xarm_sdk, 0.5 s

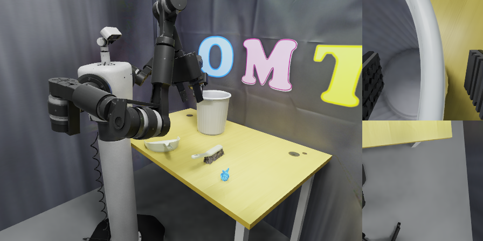R 462 -405 434, 33 0 -94, 60 -77 21, 80. L 458 406 256, 4 -63 -77, -90 32 -30, 49. Camera 504 -1153 627, -10 93 -34, 99 10 0
right.set_servo_cartesian([461.7, -404.8, 434.4, 167.3, -14.8, 41.4])
right.set_gripper_position(850)
left.set_servo_cartesian([457.7, 405.9, 256.5, -159.0, -33.9, -121.4])
left.set_gripper_position(521)

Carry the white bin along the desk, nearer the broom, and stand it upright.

right.set_servo_cartesian([461.0, -402.7, 435.4, 167.4, -14.8, 41.4])
left.set_servo_cartesian([459.6, 405.6, 247.3, -158.8, -33.9, -121.5])
left.set_gripper_position(0)
